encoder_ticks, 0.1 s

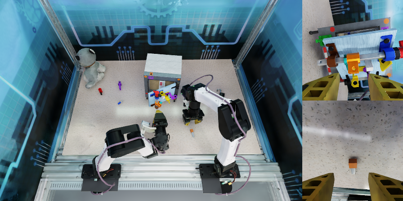R joints 23 109 76 -73 -4 13, 249 -183 57, -28 -4 -96, 17 -99 -1, 40. L joints -72 118 41 83 -80 -77, 270 10 139, 99 13 1, 1 -14 99, 35. Camera -151 34 984, 51 1 -86, 0 -100 -1
2310,3283,2908,1222,2003,2198,40,1230,3387,2515,2987,1142,1175,35

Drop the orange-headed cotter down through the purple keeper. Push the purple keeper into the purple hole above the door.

2314,3283,2893,1224,2005,2198,41,1223,3305,2423,2839,1141,1199,35
